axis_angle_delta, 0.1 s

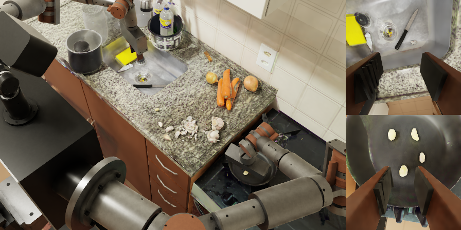R 485 -316 150, 34 6 -94, 17 -98 0, 27. L 541 342 235, 6 -1 -100, -22 -98 0, 46. Camera -138 -552 1285, 42 42 -80, 71 -71 0

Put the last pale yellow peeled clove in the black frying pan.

right position: 0.1 0.4 1.3; rotation: 0.57 -0.53 0.63 0.1; gripper: 3.5
left gripper: 4.6
